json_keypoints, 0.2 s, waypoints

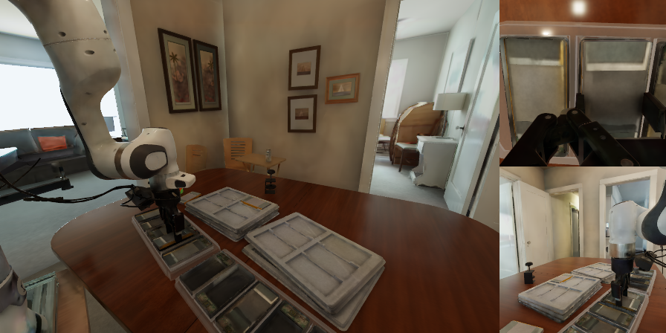R 371 102 37, -1 -6 -100, -4 100 -6, 61. Camera 181 -494 438, 64 72 -29, 74 -67 -2
{"arm": {"points": [371.5, 109.1, 156.3, 372.3, 61.8, 38.9, 369.4, 142.2, 34.1]}}

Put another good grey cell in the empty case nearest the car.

{"arm": {"points": [372.4, 108.3, 155.5, 373.1, 55.8, 38.4, 370.0, 146.7, 33.0]}}
